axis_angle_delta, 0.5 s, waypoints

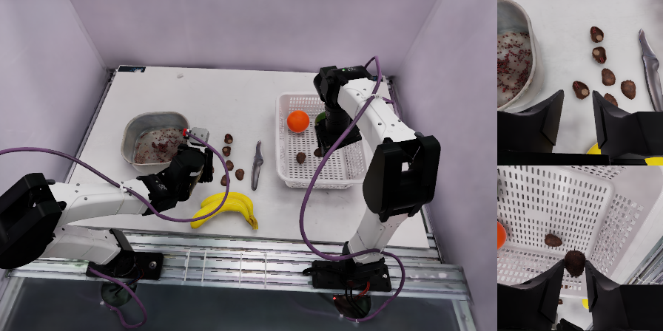R 315 -236 143, 5 -25 -97, -97 -24 1, 30. L 288 117 93, 90 -12 -42, -14 -99 -1, 43. Camera -164 -49 821, 52 3 -85, 5 -100 -1

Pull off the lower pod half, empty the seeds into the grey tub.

right position: -0.8 8.0 3.4; rotation: 0.43 0.06 0.90 22.7; gripper: 2.5
left position: -1.1 -3.2 2.4; rotation: 0.12 -0.75 -0.65 9.8; gripper: 5.0
